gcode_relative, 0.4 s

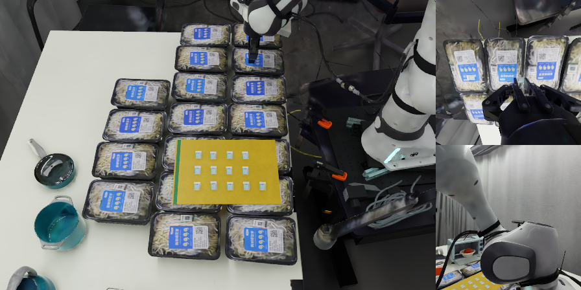R 409 -281 123, 1 -1 -100, 2 100 -1, 24. Camera 485 667 1036, 2 -54 -84, -100 -4 0

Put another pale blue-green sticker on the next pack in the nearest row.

G91 G1 X1.0 Y-15.0 Z-14.1 A0.0 B0.0 C0.0 S0.0
